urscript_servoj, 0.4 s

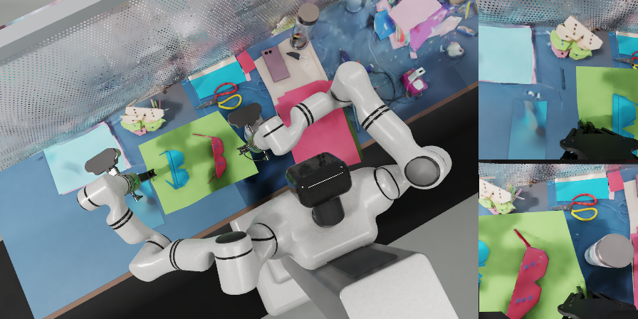R joints 91 105 -133 -88 -111 -87 277, 263 69 191, 16 12 -98, 1 -99 -12, 9. L joints -18 -84 60 84 125 112 -179, 310 403 190, 17 -18 -97, 2 -98 18, 9. Camera 74 185 1246, 15 -7 -99, -41 -91 0
servoj([1.5851, 1.8383, -2.3258, -1.5389, -1.9419, -1.5125, 4.8414]) # right
rq_move(221) # right
servoj([-0.3069, -1.4642, 1.0473, 1.4660, 2.1805, 1.9462, -3.1173]) # left
rq_move(222) # left

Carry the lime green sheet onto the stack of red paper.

servoj([1.5909, 1.6192, -2.1760, -1.6129, -1.7706, -1.6354, 4.7385]) # right
rq_move(255) # right
servoj([-0.4811, -1.3285, 1.1082, 1.5361, 2.0294, 2.0633, -3.4008]) # left
rq_move(255) # left
